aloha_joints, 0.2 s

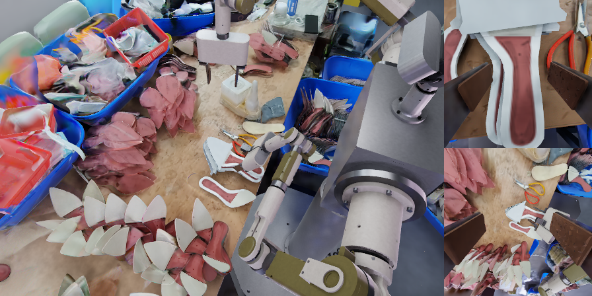R joints 20 73 -83 -71 -98 -38, 485 -155 381, 0 0 -100, -97 -26 0, 83. L joints 50 105 -82 -9 96 -86, 373 -89 54, 52 -2 -86, -8 -100 -3, 73. Camera 175 547 1073, 24 -53 -81, -91 -41 0
[0.871, 1.832, -1.424, -0.159, 1.670, -1.505, 0.87, 0.357, 1.270, -1.450, -1.243, -1.714, -0.663, 0.98]

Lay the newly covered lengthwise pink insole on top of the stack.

[0.856, 1.833, -1.433, -0.176, 1.679, -1.509, 0.87, 0.357, 1.270, -1.450, -1.243, -1.714, -0.663, 1.00]
